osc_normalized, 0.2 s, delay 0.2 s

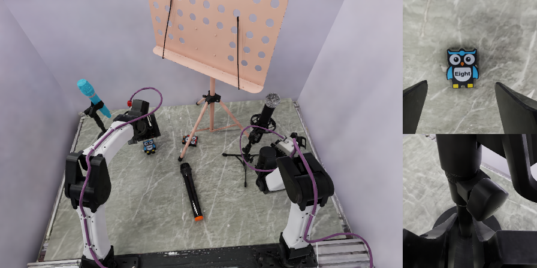R 397 -392 76, 65 -75 -12, -76 -65 -4, 16. L 493 202 90, 52 11 -85, 24 -97 3, 83. Camera -84 -25 924, 57 -2 -82, -6 -100 -2

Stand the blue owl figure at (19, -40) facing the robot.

[0.000, 0.000, 0.000, 0.000, 0.000, 0.000, 1.00, 0.000, 0.002, 0.002, 0.000, 0.000, 0.000, -0.95]
